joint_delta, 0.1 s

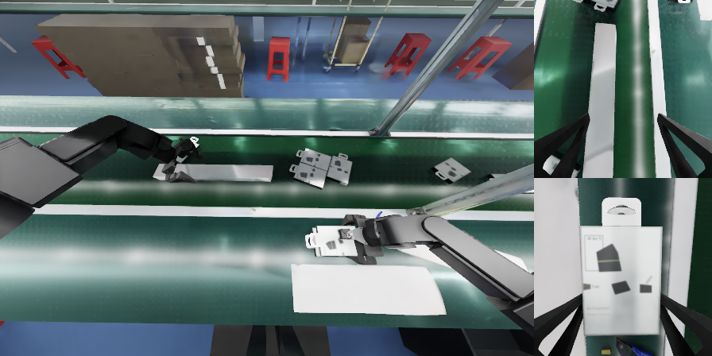R joints 10 51 23 -109 -20 57 46, 295 -247 47, 1 33 -94, 100 -1 1, 94. L joints 47 -52 -59 72 32 -71 -17, 522 277 138, 0 -58 -82, -100 -1 0, 98. Torso joints 39. Base. Camera 219 23 590, 51 0 -86, 0 -100 0

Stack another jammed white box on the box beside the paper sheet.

R500491500509518502486497 L500500500500500500500502 B500500500
